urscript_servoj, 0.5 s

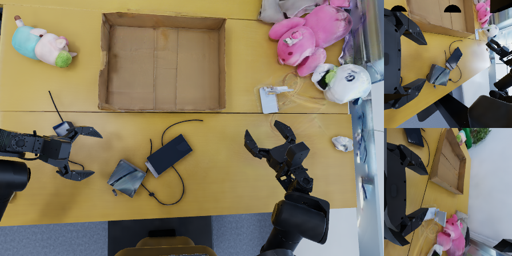R joints 27 -11 -34 -155 -6 68 44, 376 -331 131, 77 25 -58, 29 -96 -3, 108. L joints 13 53 8 -126 4 17 -89, 277 203 100, -11 -64 -76, -98 20 -3, 108. Camera 295 8 912, 8 -13 -99, -1 -99 13
servoj([0.4779, -0.1873, -0.5946, -2.6973, -0.1106, 1.1904, 0.7603]) # right
rq_move(0) # right
servoj([0.2258, 0.9304, 0.1391, -2.2069, 0.0700, 0.2984, -1.5586]) # left
rq_move(0) # left

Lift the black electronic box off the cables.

servoj([0.1363, 1.0949, -0.0610, -2.2190, 0.1088, 0.1809, -1.5257]) # left
